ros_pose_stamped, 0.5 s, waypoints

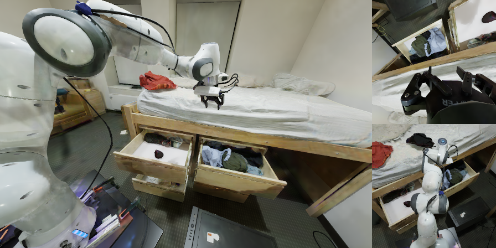R 715 -281 -22, 33 -12 -93, 11 99 -9, 79. Camera 54 -431 201, 78 40 -48, 48 -87 6
pose: {position: {x: 0.7153, y: -0.2805, z: -0.0221}, orientation: {x: 0.044, y: 0.983, z: -0.056, w: 0.172}}
gripper: {position: 0.0789}

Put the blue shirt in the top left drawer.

pose: {position: {x: 0.7427, y: -0.3235, z: -0.2250}, orientation: {x: 0.083, y: 0.977, z: -0.059, w: 0.186}}
gripper: {position: 0.0684}
